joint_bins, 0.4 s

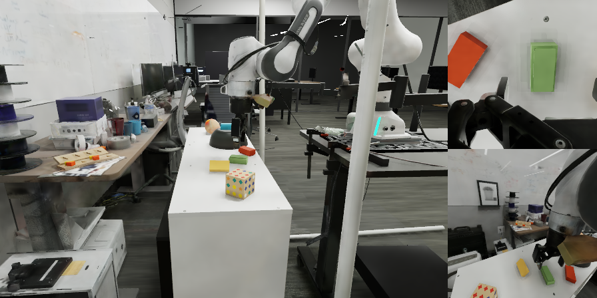R joints 35 34 -16 -115 15 147 26, 567 206 65, 0 1 -100, 28 96 1, 89. Camera 641 1076 321, -2 -95 -30, -100 2 1

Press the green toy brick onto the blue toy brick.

128 128 127 128 129 128 128 255
